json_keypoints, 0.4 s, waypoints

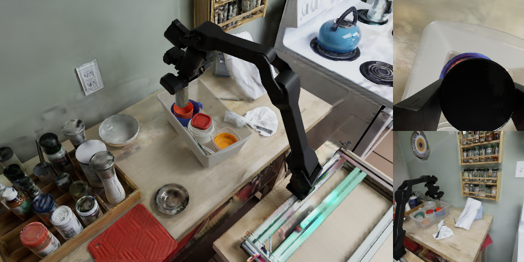R 474 99 174, 38 6 -92, 17 -99 0, 44. Camera -147 556 815, 50 -43 -75, -64 -77 0
{"arm": {"points": [428.2, 91.6, 284.4, 468.3, 130.9, 173.6, 478.9, 67.8, 173.6]}}

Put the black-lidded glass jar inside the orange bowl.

{"arm": {"points": [432.9, 90.1, 224.4, 471.7, 123.3, 112.6, 481.0, 70.6, 112.9]}}
